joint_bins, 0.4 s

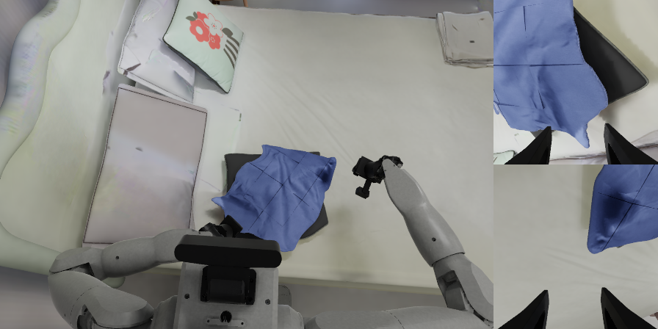R joints -31 -71 47 94 52 43 41, 591 -433 241, 32 17 -93, 26 93 26, 44. L joints 22 47 -65 -135 -57 33 73, 327 30 234, 35 -28 -89, -68 58 -45, 44. Camera 53 -29 1434, 41 3 -91, 8 -100 1

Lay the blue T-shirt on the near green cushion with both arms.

128 128 128 128 128 128 129 128 128 128 128 128 128 128 128 127
